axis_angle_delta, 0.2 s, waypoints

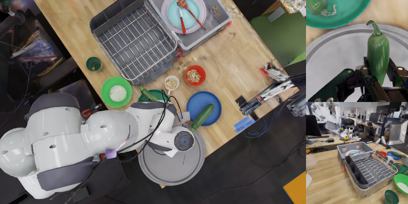R 496 -157 67, 0 0 -100, 93 -36 0, 31. Camera 438 -36 1140, 3 6 -100, 90 -43 0

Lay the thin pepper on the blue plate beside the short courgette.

position: 0.3 0.0 0.5; rotation: -0.96 0.20 -0.21 0.2; gripper: 0.0
